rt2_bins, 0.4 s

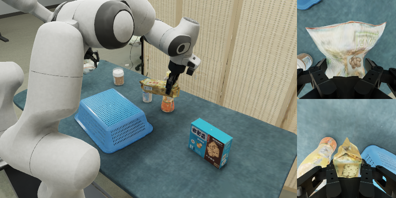R 628 -96 182, -8 20 -98, -93 -36 0, 40. L 524 439 146, -1 0 -100, -77 64 1, 79. Camera -112 -692 754, 59 59 -55, 70 -71 0

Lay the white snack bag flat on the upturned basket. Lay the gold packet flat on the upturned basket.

0 109 137 140 129 128 167 136 111 87 132 127 128 92 19
